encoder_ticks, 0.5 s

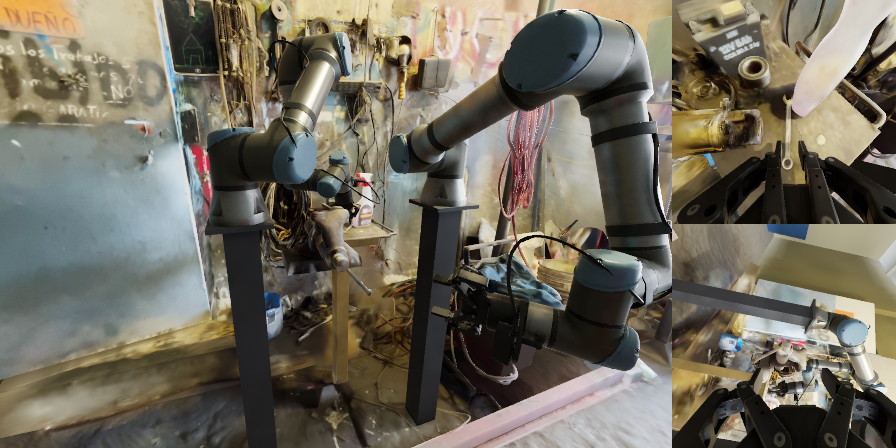R joints 93 -155 -95 -109 57 -282, -312 -68 59, 79 61 0, -12 16 98, 88. L joints -129 -137 -128 21 91 -2, 346 -116 51, 36 -27 -89, -61 -79 0, 28. Camera -775 323 394, 91 -31 -29, -33 -95 0
3110,280,966,808,2699,-1164,88,578,485,590,2284,3089,2029,28

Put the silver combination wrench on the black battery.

3110,280,966,808,2699,-1164,88,579,426,604,2355,3095,2056,28
